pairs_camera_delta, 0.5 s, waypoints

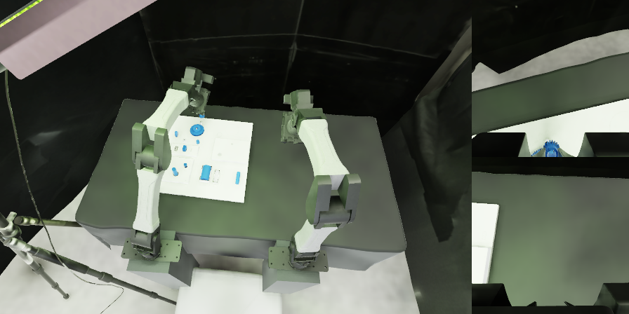R 197 -55 947, 2 2 100, 100 5 -2, 32. L -149 -185 1099, 18 -4 98, 94 30 -16, 13. Camera 932, 1 -52 -86

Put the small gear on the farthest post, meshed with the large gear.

R: position x=+0 y=+0 z=+0 rotation rx=-0.1 ry=+0.0 rz=+0.0 grip=-1 | L: position x=-6 y=+13 z=+22 rotation rx=-1.1 ry=+0.3 rz=+0.1 grip=-13
